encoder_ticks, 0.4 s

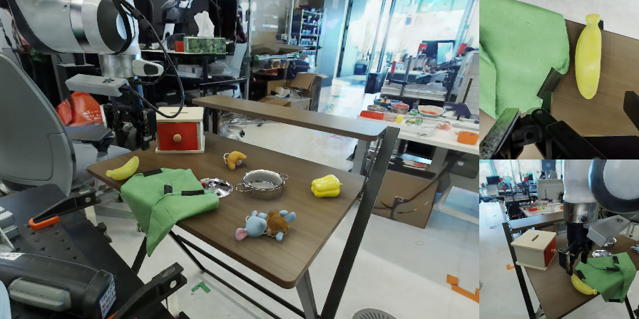R joints 14 32 16 -119 -19 150 20, 500 296 76, 0 0 -100, -40 92 -1, 75. Camera 236 -346 325, 65 65 -40, 71 -70 3
2202,2417,2229,689,1832,3753,2274,75

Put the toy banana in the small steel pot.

2223,2441,2204,631,1798,3838,2304,46
